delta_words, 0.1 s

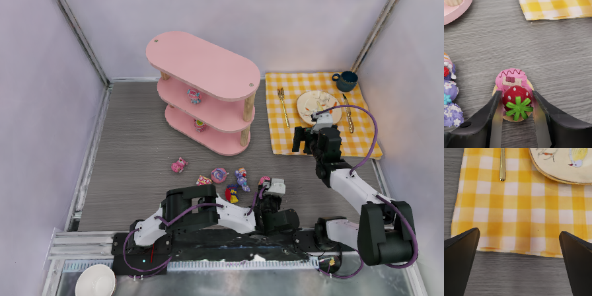R 309 848 527, -2 44 90, 100 -3 4, 87. L 155 910 362, 12 21 97, 99 0 -13, 30. Camera 955, -1 87 50, 100 1 0

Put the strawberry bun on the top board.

R right 0 tipaway 0 L left 6 up 38 away 1 tipaway 0 close 30
